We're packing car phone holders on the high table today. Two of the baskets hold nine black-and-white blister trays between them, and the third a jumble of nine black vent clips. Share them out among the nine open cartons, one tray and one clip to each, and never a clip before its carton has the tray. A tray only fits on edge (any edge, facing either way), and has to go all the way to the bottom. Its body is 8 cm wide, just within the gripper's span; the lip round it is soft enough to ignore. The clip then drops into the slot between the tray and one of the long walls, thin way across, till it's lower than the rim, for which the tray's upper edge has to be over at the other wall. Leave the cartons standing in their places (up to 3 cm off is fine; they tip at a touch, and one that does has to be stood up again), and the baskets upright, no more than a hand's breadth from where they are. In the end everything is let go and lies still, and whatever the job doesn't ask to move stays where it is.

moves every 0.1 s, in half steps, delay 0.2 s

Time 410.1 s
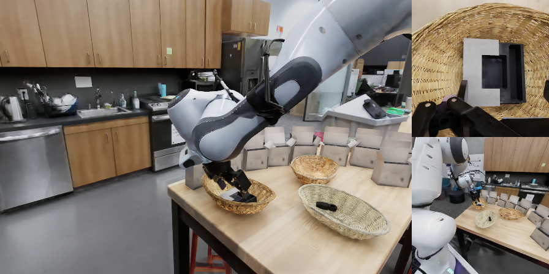C518 R525594399546586522565485426088e584482326

R495496516506500494500
R492498511505502497500
R493500508
R496500505
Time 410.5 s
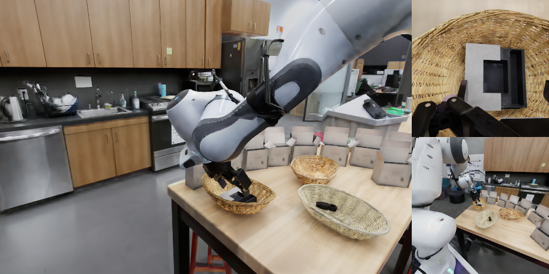C518 R525594401548584525566484427088e584482326

hold
hold
hold
hold
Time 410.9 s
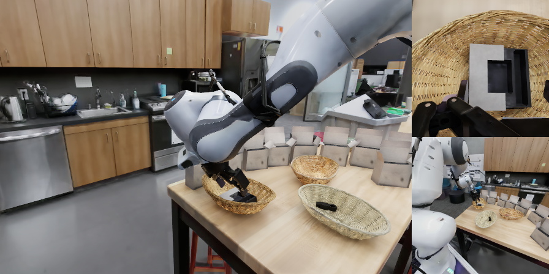C518 R525594401548584525565485425088e583483327

hold
R497510504496500502500
R492520506496500505500
R491524509494500506500
R492528506494500506500
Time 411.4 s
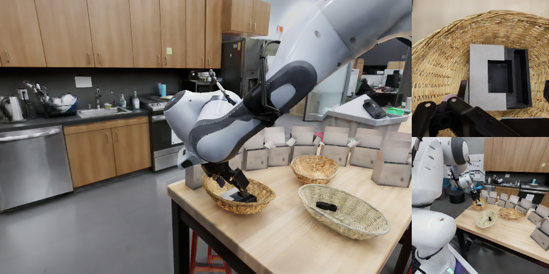C518 R525594401548584525565485425088e582483327

R494530506497500506500
R495530503497500506500
R499524498497500506500
R503518494497500506500
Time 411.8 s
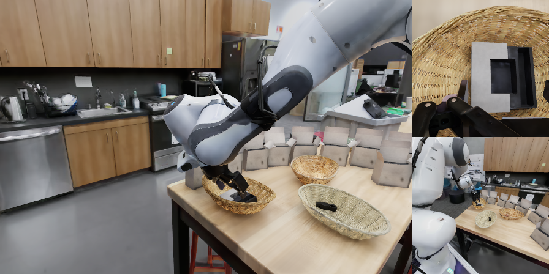C518 R524597402549584524564484425088e582485328

R506514490498500508500
R506510490498500508500
R504508491498500508500
R505506493498500508500
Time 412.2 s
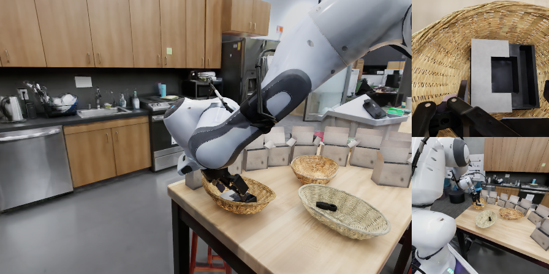C518 R525599401549584524564484425088e581485329

R503504494498500508500
R505504493497500506500
R505504493497500506500
R505502493498500505500
R504500491
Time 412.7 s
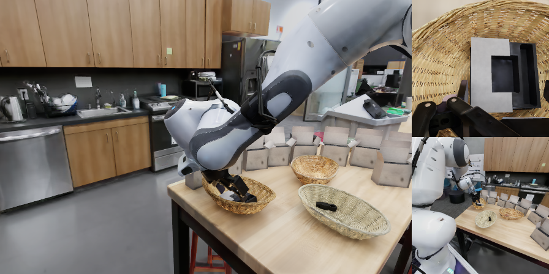C518 R525599401548584524565484425088e581485329

R502498492
R500498491
R497498495
hold
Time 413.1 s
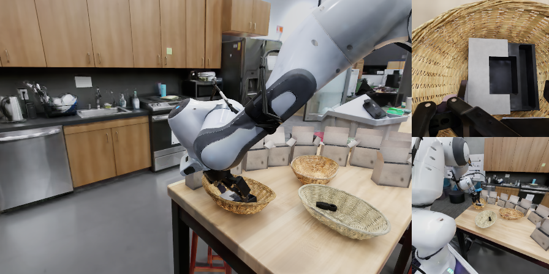C518 R526599401546585524565485425088e583484328

hold
hold
hold
hold
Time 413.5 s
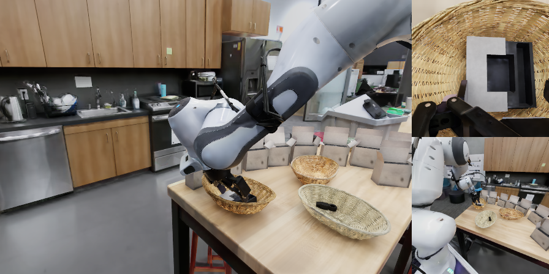C518 R525599400546586523565485425088e583484328

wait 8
R499508503
R499512503
R497512504505500504500
R496512505509500509500
R496510505513500511500
R502508504516498512500
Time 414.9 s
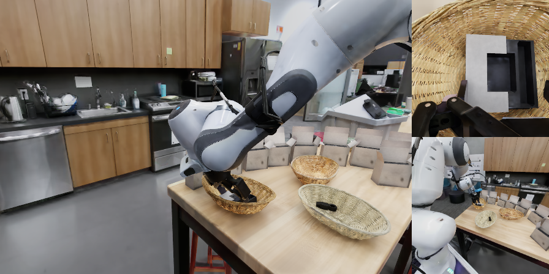C518 R524601400545586524565487425088e583484328

R507502505518498513500
R511498503520496512500
R515490503515496508500
R516486500512496505500
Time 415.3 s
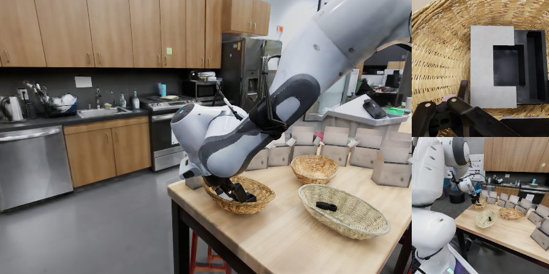C518 R523604400540587528565495424088e583483328

R514486501510498502500
R514486504507498501500
R514488504507496501500
R511490503505496502500
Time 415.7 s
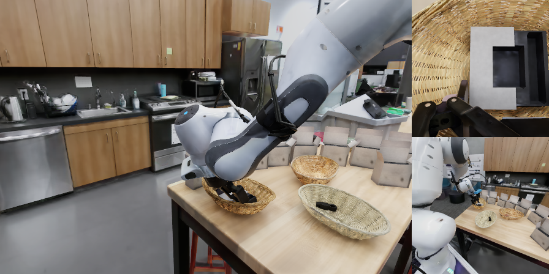C518 R524604400539587530565498424088e585482327

R508492502
R504494500
hold
hold
